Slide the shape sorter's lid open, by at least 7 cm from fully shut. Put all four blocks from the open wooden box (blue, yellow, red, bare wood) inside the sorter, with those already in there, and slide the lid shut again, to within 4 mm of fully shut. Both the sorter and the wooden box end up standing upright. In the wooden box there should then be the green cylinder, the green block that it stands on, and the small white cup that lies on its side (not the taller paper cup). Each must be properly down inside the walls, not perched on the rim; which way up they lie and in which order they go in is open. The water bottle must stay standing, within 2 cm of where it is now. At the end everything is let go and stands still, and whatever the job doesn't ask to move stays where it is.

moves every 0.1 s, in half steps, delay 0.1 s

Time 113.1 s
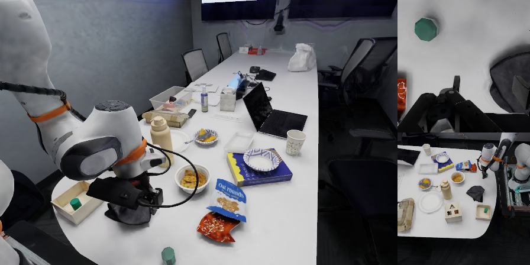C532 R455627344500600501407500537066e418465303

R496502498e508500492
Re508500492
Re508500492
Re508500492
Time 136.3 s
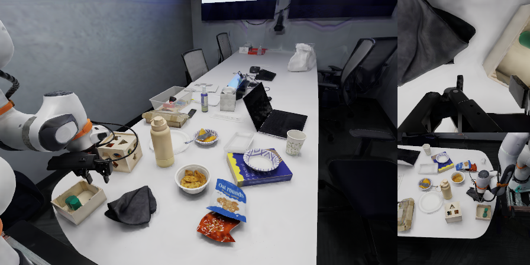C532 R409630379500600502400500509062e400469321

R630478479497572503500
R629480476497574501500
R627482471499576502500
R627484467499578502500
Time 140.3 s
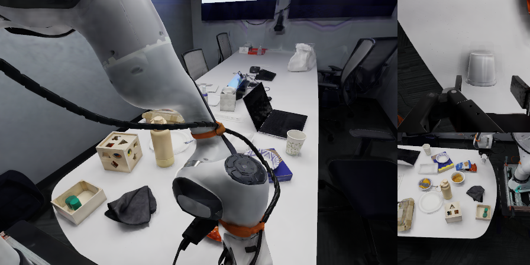C532 R517642309501600501562499579062e450488324

R497496501
R497496501
R497496501
R497496501
R497496501
R499508502
R498518504
R498542504
R502564501
R507574494
R512578488495498498500
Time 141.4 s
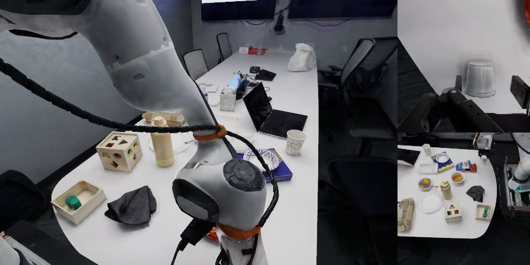C532 R516647311499600504562497578062e452490325

R513566486493498497500
R515554487491498496500
R514536489492500494500
R515524491494500495500
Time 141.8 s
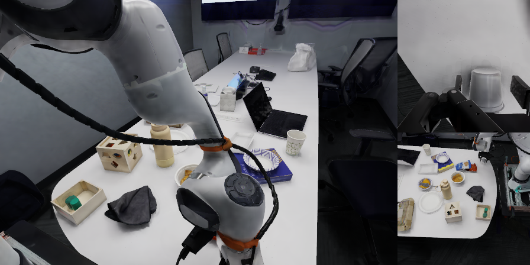C532 R516654311499600503562499579062e456494326

R513516490494500495500
R512512488495498496500
R510512487495500496500
R509512489495500496500
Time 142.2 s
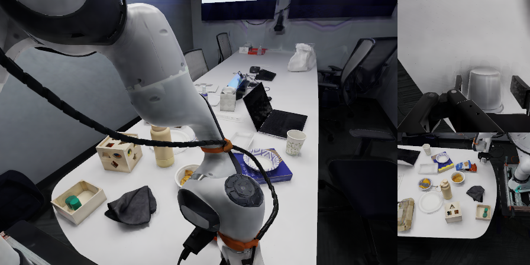C532 R517654310500600502562498579062e457496326

R507512490495500498460
R505510494495498498460
R503506497496498498460
R502502501498500499460
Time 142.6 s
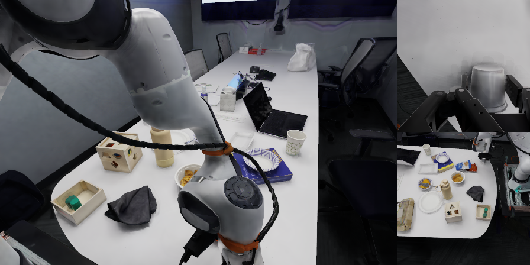C532 R517656309501600500561499579042e458497326

R499500502500500500460
R497500501500500500460
R497500501500500500460
hold
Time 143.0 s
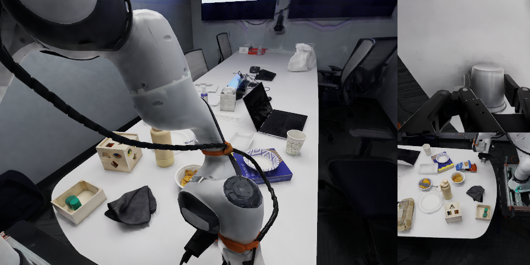C532 R518656309501600500561499579042e457496327

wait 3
R497488501
R497476501
R496450505500498500490
R492424508500494500490
R479404528501488503490
R459394547503486503490
R432396579504480506490
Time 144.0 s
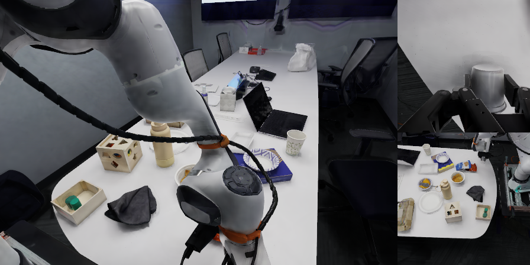C532 R519648312504600498556499583042e452492328

R409400602503474508490
R389412612503468508490
R378422617503464508490
R372434610503460508490
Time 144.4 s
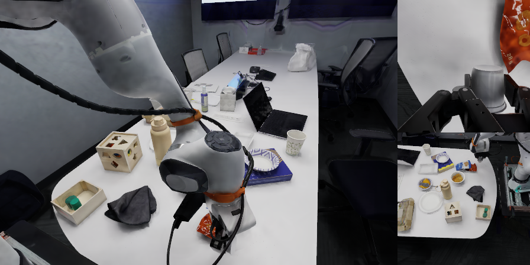C532 R509637329504600499540500592042e439483328

R372440601503458508490
R373448593502456505490
R373452588502454505490
R372458581503452503490
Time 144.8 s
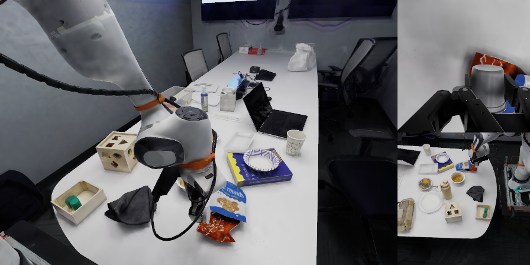C532 R490632349501600500512500599042e426476326

R371460578501450503490
R369466573502450501490
R366468570502450501490
R364472564502450501490
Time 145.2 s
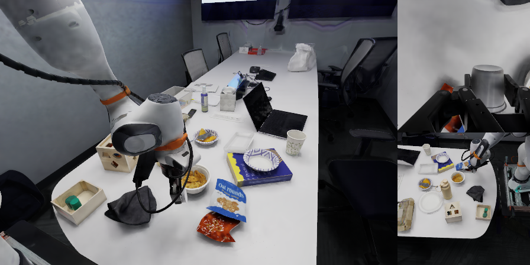C532 R474629360501600500487501599042e418472324

R361476561503450503490
R357480557503450503490
R356482552501448503490
R355484545502448501490
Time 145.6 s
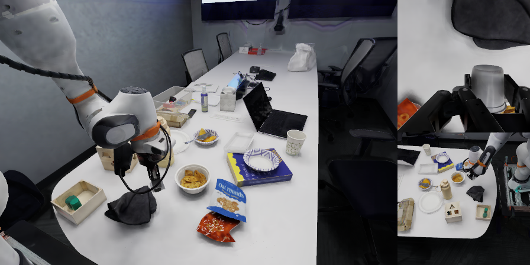C532 R454628371501600500460500592042e412470322

R352486542502450501490
R351490534502452501490
R349494529501454503490
R350496523501456503490
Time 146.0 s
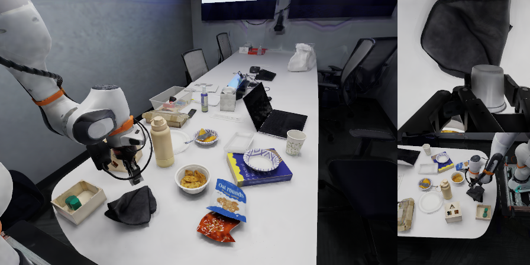C532 R431628379500600501436500577042e406469321

R350498518500458500490
R350504512500460500490
R350510508500462500490
R353518500499468497490
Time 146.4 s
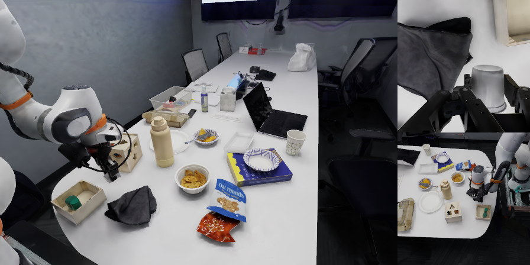C532 R407629383499600501420498560042e399470322

R359526496499472497490
R382534495499482497490e460520530
R402538498499492497490e462524536
R441538500
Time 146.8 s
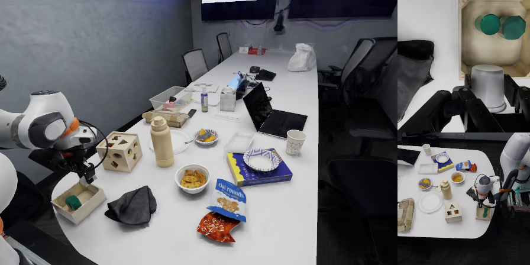C532 R386632382498600502413498549042e392472324

R471534502
R491524505
R500514504
R503506503
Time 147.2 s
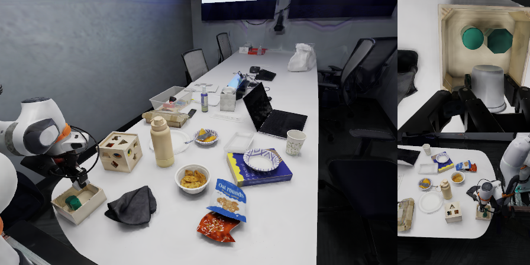C532 R381637382499600501412498548042e389474328

R504500502
hold
hold
R504498500
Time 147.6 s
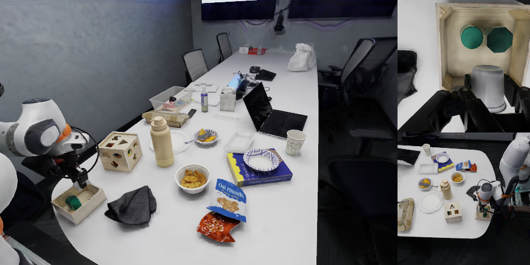C532 R381637383499600501413499549042e389475328

hold
hold
hold
hold
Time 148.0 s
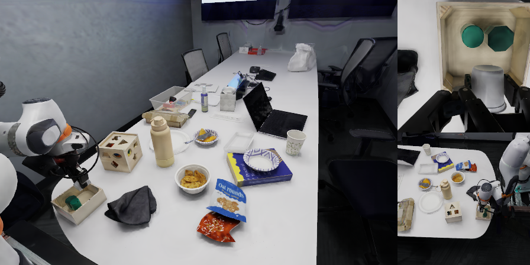C532 R382637383499600501413499550042e389475329

hold
R503510497
R509520495498498499490
R508542497
R505558498
R501566503
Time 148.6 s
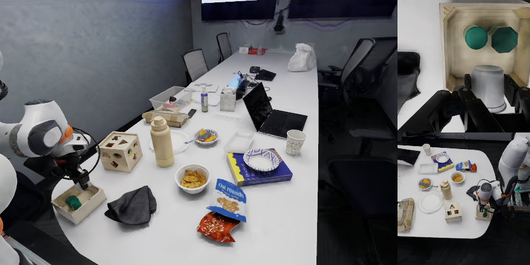C532 R383640382500600500414500550042e389477331

R499556506
R499552506
R499544506
R499538506
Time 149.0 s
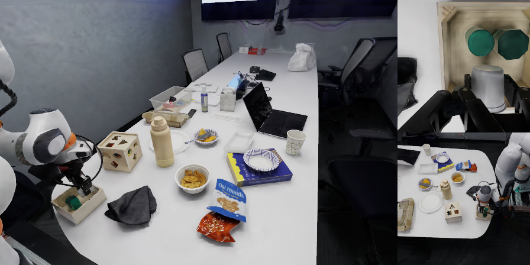C532 R383647382500600499414500550042e389482338

R502534505
R502530505
R502522505504496502490
R500522504504496502490
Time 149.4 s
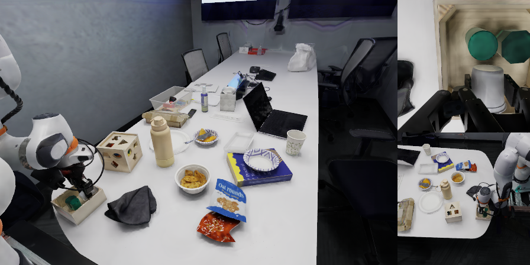C532 R383651382500600499414500551042e389484341

R501522503
R502522501
R502518501
R501514503
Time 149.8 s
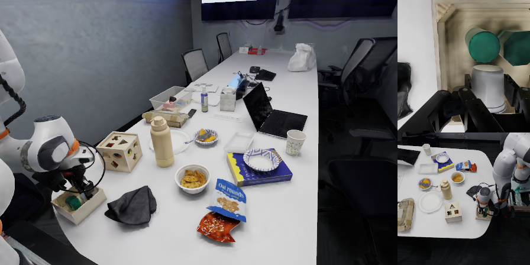C532 R383652382500600500414500551042e389486342

R501510503
R500508504502494501490
R501508503
R501506503
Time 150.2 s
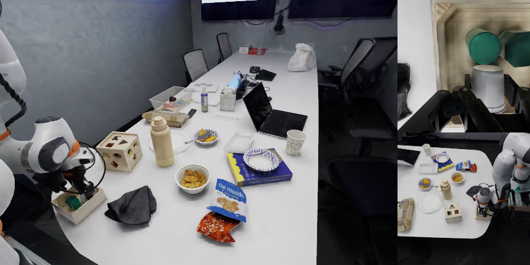C532 R383653382499600500413500550042e389486343

R502506501
R502506501
hold
hold
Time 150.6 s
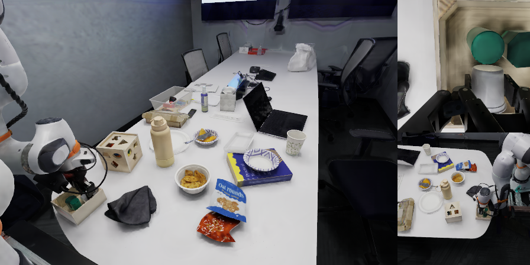C532 R383654382499600500412499548042e389487344

hold
hold
hold
R500498500500500500514
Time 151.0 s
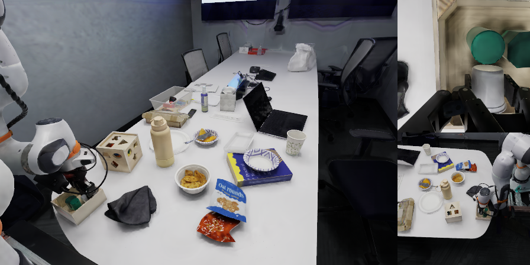C532 R383654382499600500412499548042e389487344

R500498500500500500509
R500498500500500500509
hold
hold
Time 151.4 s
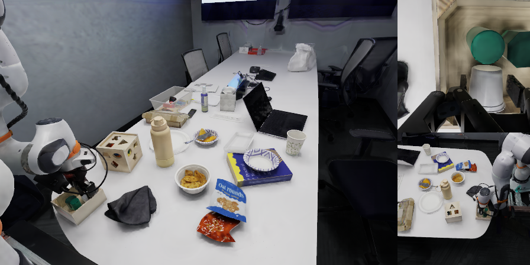C532 R383654382499600500412499548051e389487344

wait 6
R499488497
R498478495
R496450494
R498424490
R498392484498500499537
R500368480496502498537
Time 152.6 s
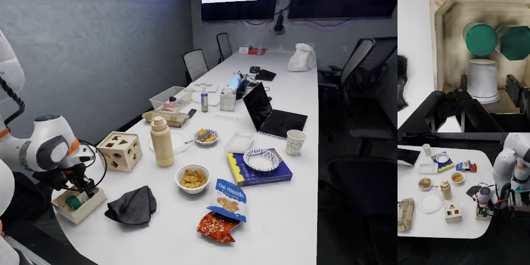C532 R383646384499600502412498548058e390481336

R497352477496502498533
R494346473496502500525
R494362469496504500515
R499380467496504500506
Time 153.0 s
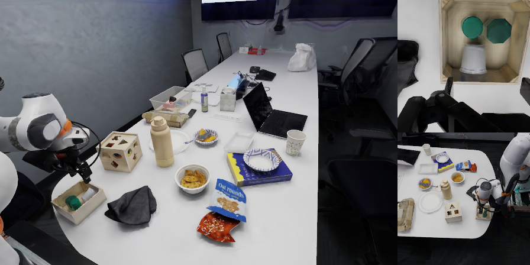C532 R382626385499600502412498547088e393470320

R502414466
R505440469
R504466471
R504482476
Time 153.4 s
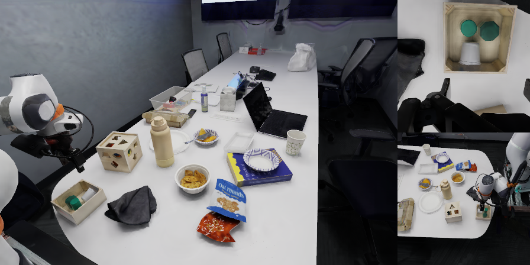C532 R382618384498600502412497547087e398466311

R503492479496504498500
R504496482497504497500
R503496484497504497500
R505494485
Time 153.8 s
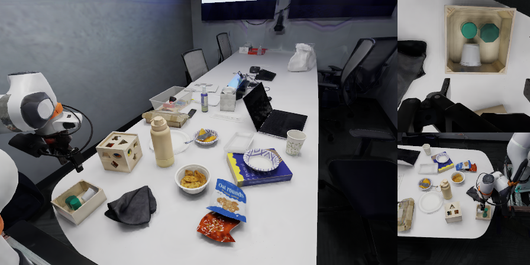C532 R382617383499600502412498548087e399465309

R504494486
R502494490
R500496496
hold
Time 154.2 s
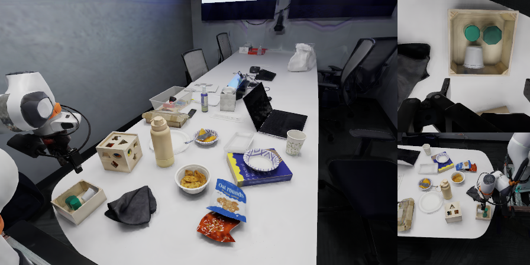C532 R383616381500600501413499549087e400465308

hold
hold
hold
hold
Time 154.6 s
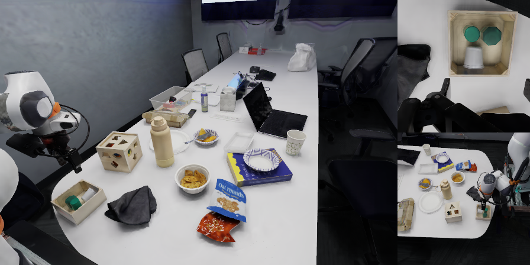C532 R382616381500600501413499549087e400464307

hold
hold
hold
hold
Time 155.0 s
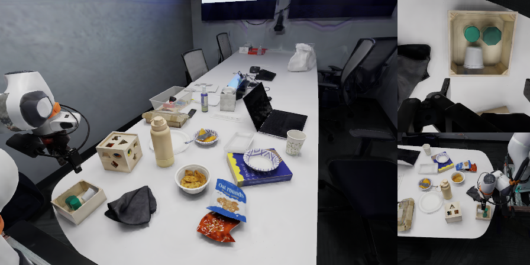C532 R382616381500600501413499549087e400464307

hold
hold
hold
hold
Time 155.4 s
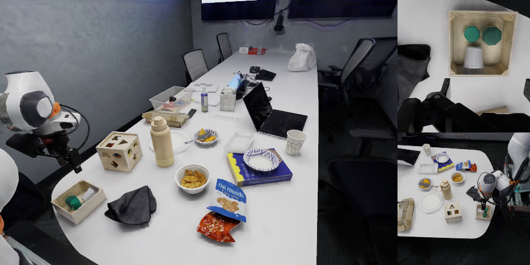C532 R382616381500600501413499549087e400464307

hold
hold
hold
hold
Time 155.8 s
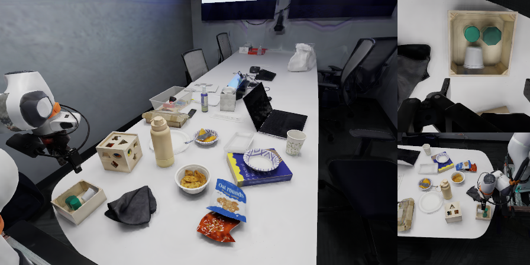C532 R382616381500600501413499549087e400464307

done
